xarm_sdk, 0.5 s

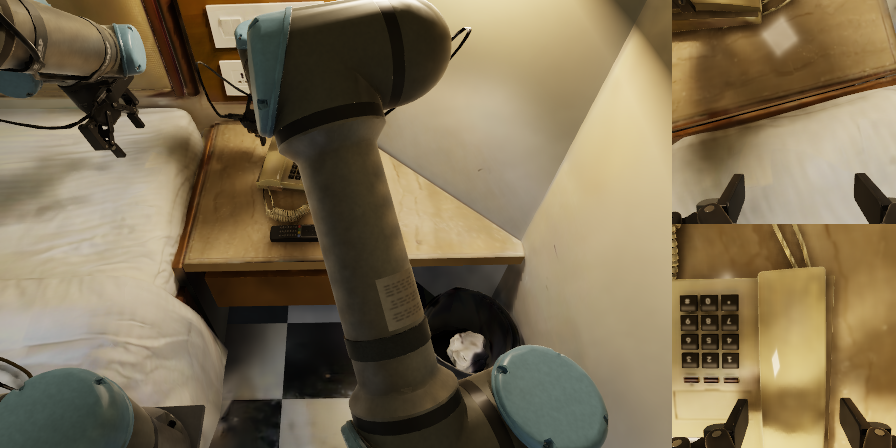R 728 86 69, 12 -2 -99, 22 98 0, 75. L 620 388 179, 5 -22 -97, -97 23 -10, 87. Camera -131 -32 762, 64 -2 -76, -5 -100 -2
right.set_servo_cartesian([727.8, 86.0, 68.6, 179.8, 6.9, 167.4])
right.set_gripper_position(729)
left.set_servo_cartesian([619.7, 388.4, 179.4, -174.2, -11.5, -104.6])
left.set_gripper_position(843)

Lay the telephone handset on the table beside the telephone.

right.set_servo_cartesian([727.9, 86.1, 63.6, 179.9, 6.8, 167.3])
right.set_gripper_position(346)
left.set_servo_cartesian([619.6, 388.4, 179.6, -174.2, -11.5, -104.6])
left.set_gripper_position(846)
